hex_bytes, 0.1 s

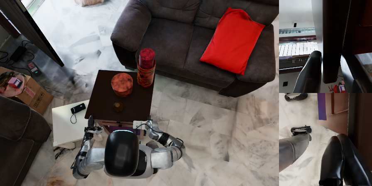R 22 1092 260, -31 91 27, 5 -27 96, 0. L -309 1083 301, -2 16 99, 0 99 -16, 24. Camera 1822, 0 91 40, 100 0 0

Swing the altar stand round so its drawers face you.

7EC7FC7F881C80C7E3FFF80E80F7AE7FE7C57FFFFF
